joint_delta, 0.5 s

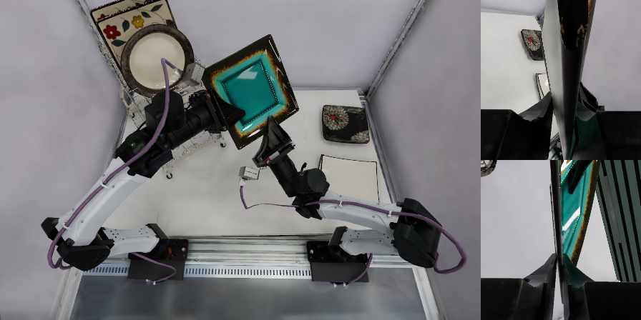R joints 60 68 35 64 17 -101, 252 -48 418, 67 55 50, -40 -30 87, 6. L joints -44 68 87 -26 1 -40, 254 32 458, 71 -69 -14, -47 -61 63, 14. Camera -171 15 969, 49 1 -87, 2 -100 -1

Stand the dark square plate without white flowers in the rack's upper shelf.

R503506501525498499520 L505508515513491507486
